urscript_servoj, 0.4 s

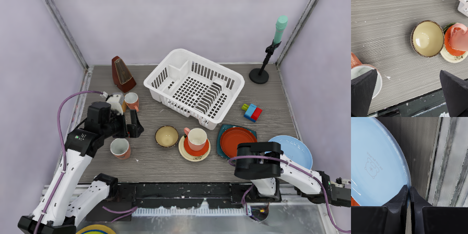R joints -105 57 26 -43 -34 -6, 54 -468 62, 48 -37 -79, -86 -5 -50, 5. L joints -17 47 54 -49 8 -16, 210 203 227, 65 -36 -67, -20 -93 31, 89. Camera -168 14 966, 50 2 -87, 0 -100 -2
servoj([-1.8244, 0.9925, 0.4569, -0.7430, -0.5936, -0.1035]) # right
rq_move(241) # right
servoj([-0.2998, 0.8226, 0.9386, -0.8576, 0.1467, -0.2840]) # left
rq_move(0) # left

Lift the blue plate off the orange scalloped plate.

servoj([-1.8318, 1.0372, 0.3487, -0.6359, -0.6012, -0.1094]) # right
rq_move(255) # right
